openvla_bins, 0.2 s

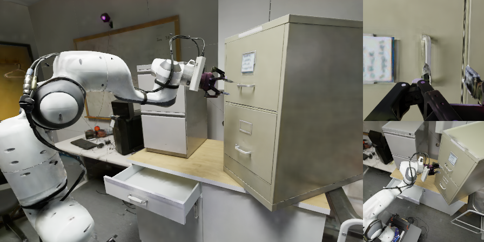R 225 -148 794, 97 23 11, -25 96 15, 53. Camera 586, -5 -97 -24

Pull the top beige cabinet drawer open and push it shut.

134 129 129 129 128 128 152
